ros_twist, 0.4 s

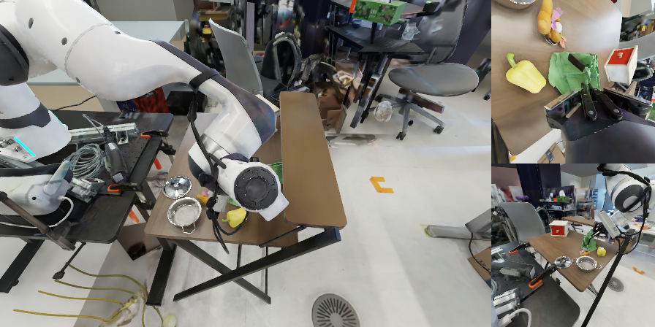R 707 -66 83, -7 66 -75, 1 75 66, 8. Camera 734 -503 613, -7 69 -72, 99 11 0

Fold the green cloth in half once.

twist: {linear: {x: 0.000, y: -0.001, z: 0.001}, angular: {x: 0.00, y: 0.00, z: 0.00}}
gripper: {position: 0.000}
